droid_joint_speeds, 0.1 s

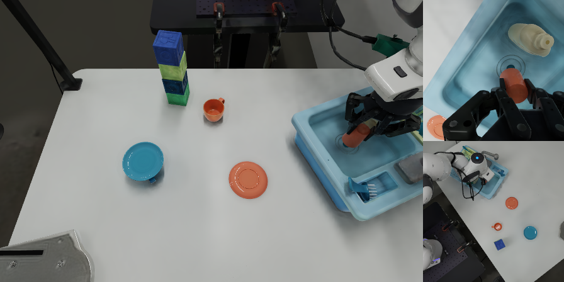R joints 42 44 -20 -114 31 153 31, 561 203 101, 3 0 -100, 51 86 2, 34. Camera 813 -144 558, -46 1 -89, 3 100 0

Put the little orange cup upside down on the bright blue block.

[0.02, -0.57, -0.26, -0.53, -0.17, -0.05, -0.21, 1.00]
